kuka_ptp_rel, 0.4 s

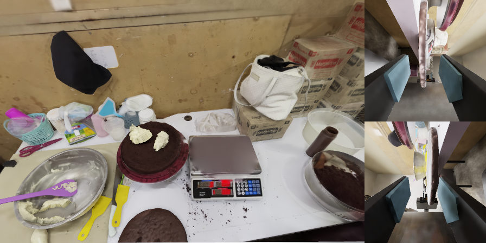R joints 84 -106 33 1 0 78 -105, 132 -32 27, 55 84 0, 0 0 -100, 40. L joints -64 -87 137 -9 0 -100 -74, 111 245 9, 71 -70 -1, 1 0 100, 40. Torso joints 137. Base. Camera 73 3 808, 72 0 -70, 0 -100 -1

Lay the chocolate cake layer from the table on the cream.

R: PTP_REL {A1 2.13, A2 -1.36, A3 -5.99, A4 -4.88, A5 4.35, A6 1.90, A7 1.92}
L: PTP_REL {A1 7.43, A2 4.63, A3 -7.35, A4 -25.11, A5 6.98, A6 16.64, A7 -1.89}
L: GRIP(40.0)
SET_torso({t1 -15.9})
SET_base({forward 0.1, left 0.1, turn_left -0.07})
